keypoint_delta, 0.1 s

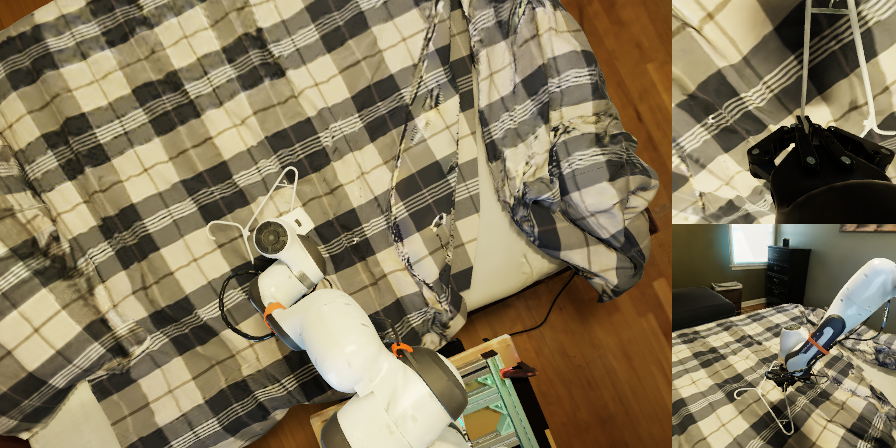R -138 1144 2, -3 100 -1, -99 -3 13, 7. Camera 1192, 0 100 4, 100 0 0

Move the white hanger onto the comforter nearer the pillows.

R454501502493499496506500492
